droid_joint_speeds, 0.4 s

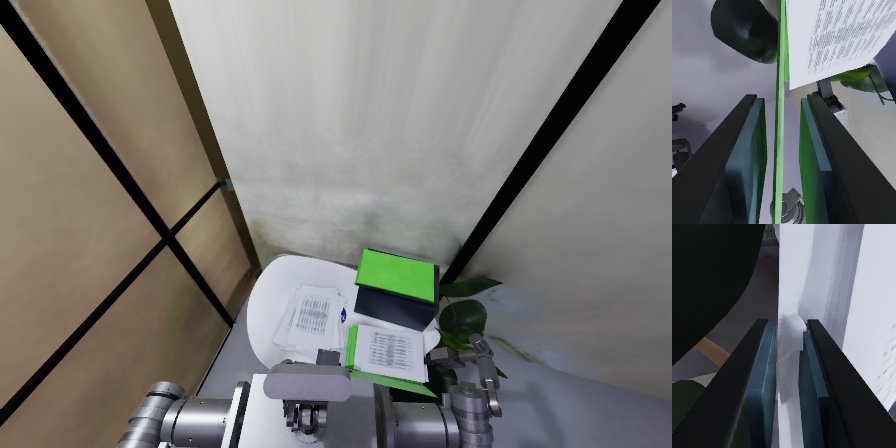R joints 119 -59 77 36 76 -81 -25, 289 -512 20, 7 64 -76, 9 76 64, 9. L joints -76 -107 154 -97 -8 56 -123, 199 -114 156, 5 -84 -55, 93 -16 33, 13. Camera -55 -36 1362, 67 -1 -74, 2 -100 3

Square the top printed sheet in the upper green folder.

[-0.15, 0.01, 0.00, 0.36, 0.00, 0.00, 0.25, 0.94, 0.00, 0.00, 0.00, 0.00, 0.00, 0.00, 0.00, 0.85]
